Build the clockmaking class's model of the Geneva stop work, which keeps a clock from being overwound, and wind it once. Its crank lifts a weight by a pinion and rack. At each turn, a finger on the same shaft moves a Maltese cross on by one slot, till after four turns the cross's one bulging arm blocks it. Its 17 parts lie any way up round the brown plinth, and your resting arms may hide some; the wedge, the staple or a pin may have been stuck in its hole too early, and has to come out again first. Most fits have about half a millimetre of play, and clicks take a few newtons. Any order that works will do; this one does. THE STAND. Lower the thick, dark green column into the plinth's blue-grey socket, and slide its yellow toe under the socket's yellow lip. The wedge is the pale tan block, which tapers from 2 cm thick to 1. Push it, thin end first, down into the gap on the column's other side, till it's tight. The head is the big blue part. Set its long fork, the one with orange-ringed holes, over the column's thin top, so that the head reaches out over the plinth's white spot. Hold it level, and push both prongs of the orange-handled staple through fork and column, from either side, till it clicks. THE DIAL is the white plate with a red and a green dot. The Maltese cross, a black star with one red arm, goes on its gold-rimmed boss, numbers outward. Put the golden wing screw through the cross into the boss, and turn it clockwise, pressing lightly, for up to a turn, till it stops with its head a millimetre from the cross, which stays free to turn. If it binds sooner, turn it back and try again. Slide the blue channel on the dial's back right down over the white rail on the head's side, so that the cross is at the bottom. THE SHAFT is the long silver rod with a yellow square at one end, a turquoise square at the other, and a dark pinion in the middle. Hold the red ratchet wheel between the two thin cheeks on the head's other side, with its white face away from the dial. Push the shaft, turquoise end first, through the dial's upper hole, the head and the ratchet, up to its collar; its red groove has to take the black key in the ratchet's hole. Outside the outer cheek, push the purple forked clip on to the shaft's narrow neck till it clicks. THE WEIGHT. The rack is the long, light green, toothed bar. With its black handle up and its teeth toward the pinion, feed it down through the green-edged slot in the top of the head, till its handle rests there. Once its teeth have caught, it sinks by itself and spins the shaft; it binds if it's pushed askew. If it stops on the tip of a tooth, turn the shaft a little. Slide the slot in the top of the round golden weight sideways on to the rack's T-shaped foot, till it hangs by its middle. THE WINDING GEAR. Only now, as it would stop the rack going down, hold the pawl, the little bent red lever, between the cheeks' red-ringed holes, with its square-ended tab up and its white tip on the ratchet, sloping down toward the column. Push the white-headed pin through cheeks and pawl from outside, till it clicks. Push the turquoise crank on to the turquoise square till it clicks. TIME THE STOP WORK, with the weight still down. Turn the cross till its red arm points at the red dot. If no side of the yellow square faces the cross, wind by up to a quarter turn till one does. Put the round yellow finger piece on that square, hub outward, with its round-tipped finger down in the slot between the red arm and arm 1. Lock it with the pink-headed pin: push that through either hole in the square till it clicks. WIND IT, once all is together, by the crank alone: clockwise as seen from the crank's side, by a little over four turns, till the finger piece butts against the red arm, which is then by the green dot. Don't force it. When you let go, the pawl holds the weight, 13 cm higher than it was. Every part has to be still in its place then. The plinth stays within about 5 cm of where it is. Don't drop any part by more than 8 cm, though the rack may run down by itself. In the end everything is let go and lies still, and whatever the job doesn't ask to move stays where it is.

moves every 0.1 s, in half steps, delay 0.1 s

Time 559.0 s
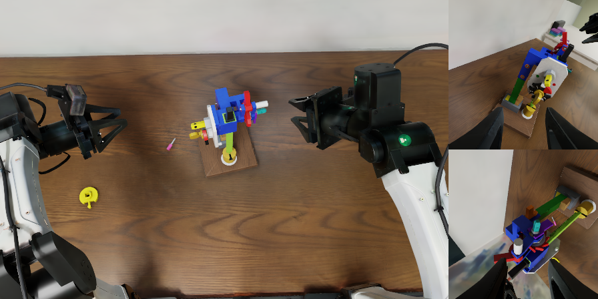C568 R541658333446564554524574437035 L449662330583522551556470422035

R631600486507480440500 L510484484510502500500
R635606485504476435500 L511486486510502500500
R635602485500470433500 L509486485508502501500
R635600482497466433500 L509486485508502501500
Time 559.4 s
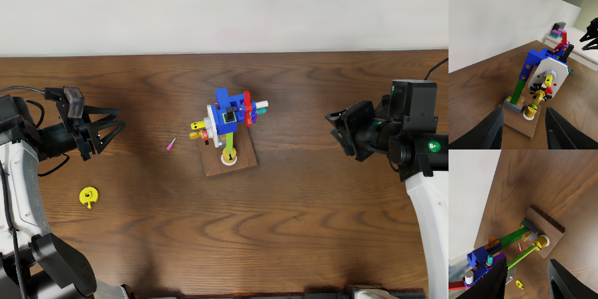C568 R561669331461575554546566441035 L449661329583521551555471422035

R635600485489462436500 L508488488507502499500
R635606485481460438500 L506494492
R637608491473456442500 L502500496
R640600494473452445500
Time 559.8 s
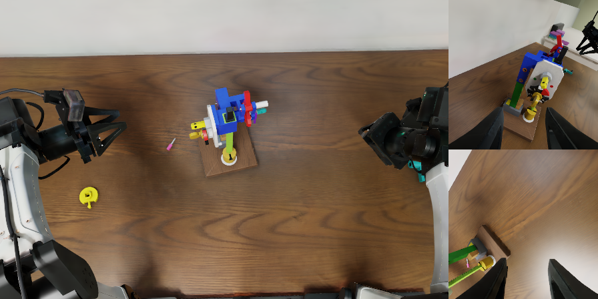C568 R586682329481588544574542448035 L450659328584519551555475420035

R642588500471450452500
R645578503472448456500
R645580503471446464500
R642588500467446470500
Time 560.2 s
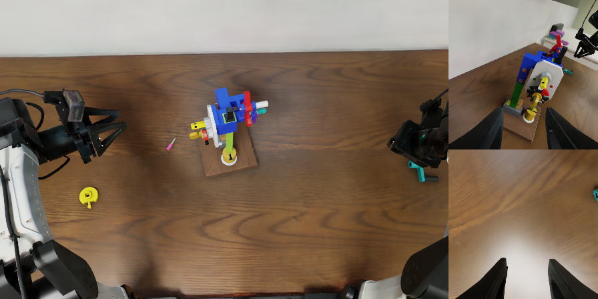C568 R607693329492595529589519460035 L450659328584519551555475420035

R636598495468448477500
R630604492468448483500
R614610487470454488500
R599616486472458492500
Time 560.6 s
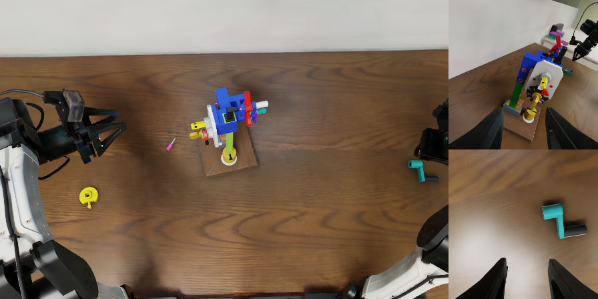C568 R629707329499599513598503480035 L450659328584519551555475420035

R564598489481468495500
R539578494489478499500
R517548496493488501500
R509534498494494502500
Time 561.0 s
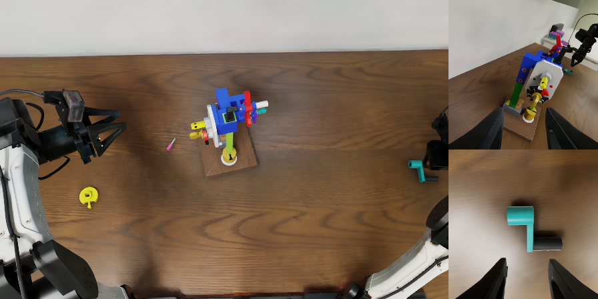C568 R639719328502600504600499495035 L450659328584519551555475420035

R506530498
R503528497
R502528496
R502528496497502505500
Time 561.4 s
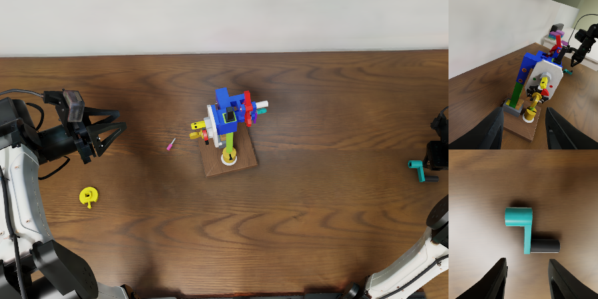C568 R640720328502600504600498498035 L450659328584519551555475420035

R503524497
R502514499
R500506500
hold
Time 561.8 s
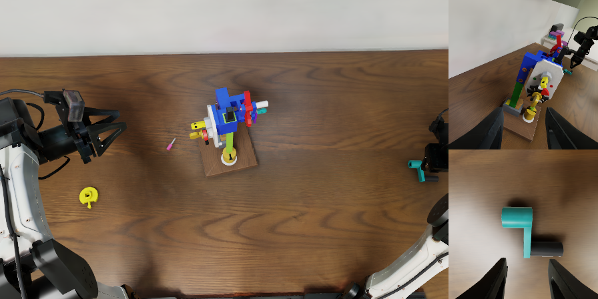C568 R640723327501600502600499497035 L450660328584519551554475420035

hold
hold
R498506501
R498512501
R498516501
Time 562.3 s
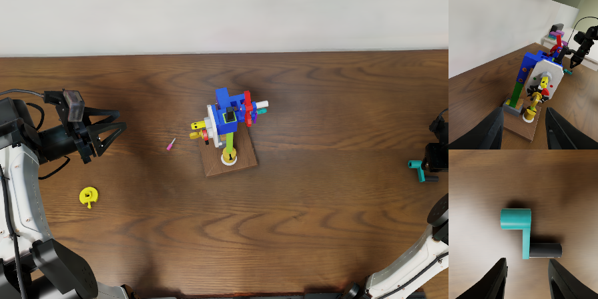C568 R641723328501600502600499497035 L450660328584519551554475420035

R496520498
R495522497
R493524495
R491526492
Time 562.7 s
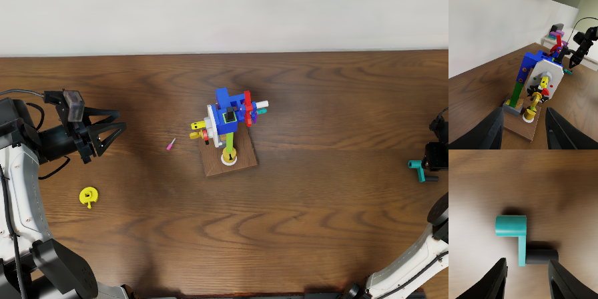C568 R642724329502600504600498497035 L450660328584519551554475420035

R490528490
R488528489497500505500
R488530489497500505500
R487530487497500505500
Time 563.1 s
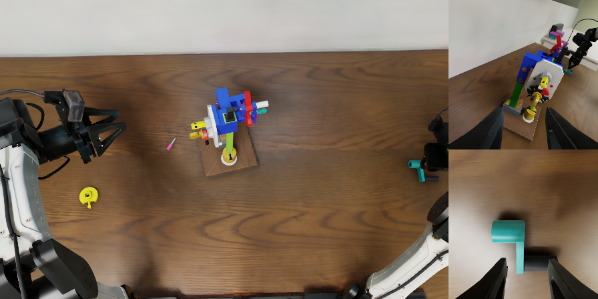C568 R642726330503600504600497497035 L450660328584519551554475420035

R487530487495500507500
R484530490495498507500
R484530493495498507500
R484530493497498505500
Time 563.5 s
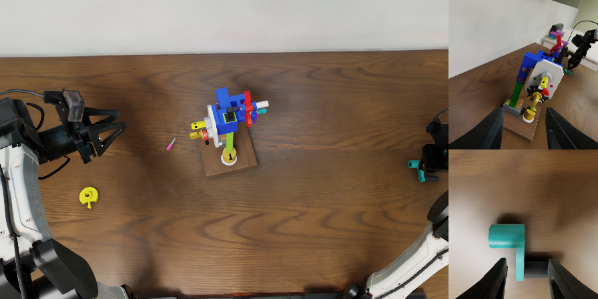C568 R642729330502600504600498497035 L450660328584519551554475420035

R482530491497498505500
R481530490495498507500
R481530490495498507500
R482526491497498505500
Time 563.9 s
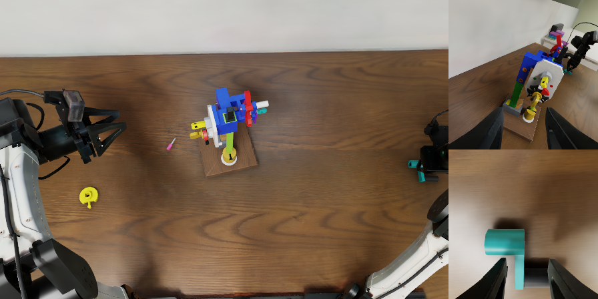C568 R642731330502600504600498497035 L450660328584519551554475420035

R482520491497498505500
R482516491497498505500
R482514491497498505500
R482514491497498505500
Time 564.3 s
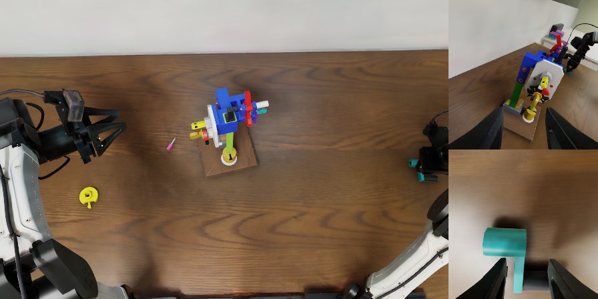C568 R642732330503600504600498497035 L450660328584519551555475420035

R482514491497498505500
R486510496
R490506498
R494502499
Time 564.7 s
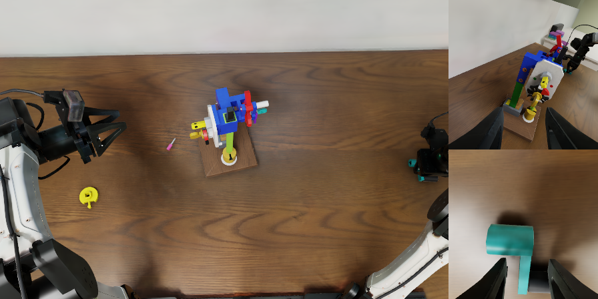C568 R641734328501600503600499497035 L450660328584519551555475420035

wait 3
R500500503
R498500504499502498500
R498500504
R499500506
R501500504
R499498506
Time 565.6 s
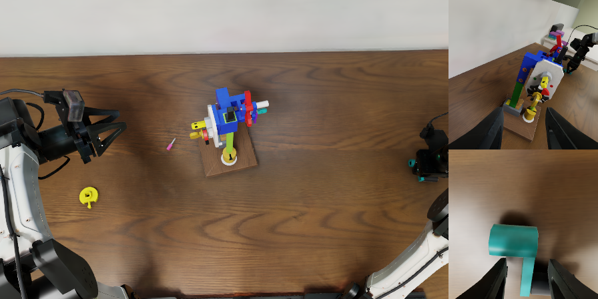C568 R641735328500600503600500497035 L450660328584519551555475420035

R499496506
R499496506
R501496504
R503496503
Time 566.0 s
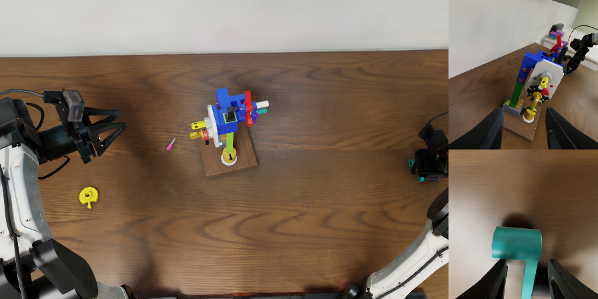C568 R640735328500600503600500498035 L450660328584519551555475420035

R504496502
R504496502
R504496502
R504496502
